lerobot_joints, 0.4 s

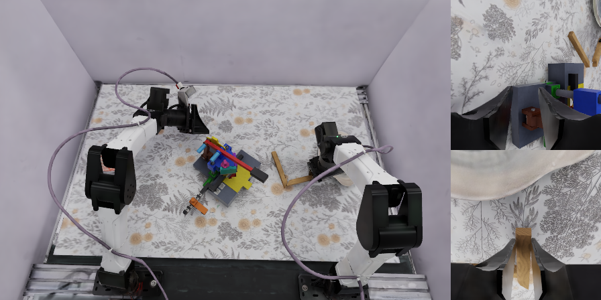R joints 4 108 72 -49 13 77, 347 -286 40, 10 -23 -97, -96 -28 -4, 17. L joints -8 131 100 -19 49 -7, 499 104 88, 31 -80 -51, -47 -60 65, 32. Camera -5 10 909, 46 2 -89, 2 -100 0
{"right_j1.pos": 3.9, "right_j2.pos": 107.6, "right_j3.pos": 71.7, "right_j4.pos": -49.4, "right_j5.pos": 13.4, "right_j6.pos": 77.3, "right_grip.pos": 19, "left_j1.pos": -8.4, "left_j2.pos": 131.2, "left_j3.pos": 99.6, "left_j4.pos": -19.3, "left_j5.pos": 49.0, "left_j6.pos": -6.9, "left_grip.pos": 34}

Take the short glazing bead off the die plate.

{"right_j1.pos": 3.9, "right_j2.pos": 109.6, "right_j3.pos": 71.3, "right_j4.pos": -49.2, "right_j5.pos": 14.7, "right_j6.pos": 78.0, "right_grip.pos": 0, "left_j1.pos": -8.4, "left_j2.pos": 131.2, "left_j3.pos": 99.6, "left_j4.pos": -19.3, "left_j5.pos": 49.0, "left_j6.pos": -6.9, "left_grip.pos": 35}
